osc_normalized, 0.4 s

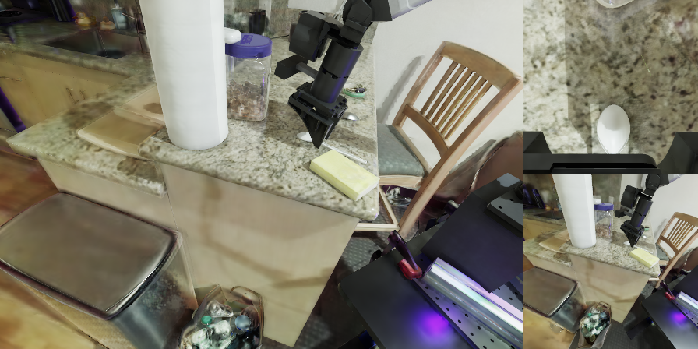R 314 253 18, 19 11 -98, 45 -89 -1, 42. Camera -31 614 328, 64 -39 -67, -47 -88 6

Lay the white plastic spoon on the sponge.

[-0.005, -0.002, -0.002, 0.000, 0.000, 0.000, -0.13]
